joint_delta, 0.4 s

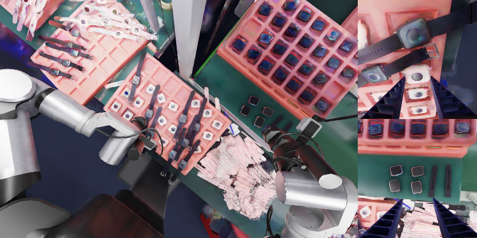R joints -63 -44 31 -90 -50 90 -53, 536 -190 221, 47 4 -88, 9 -100 0, 59. L joints -52 69 -78 -137 51 82 96, 199 233 58, 1 8 -100, -100 4 0, 47. Camera 369 115 801, -3 -2 -100, 63 -78 -1

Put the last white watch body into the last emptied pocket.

R500500500500500500500502 L503493496510492497501487
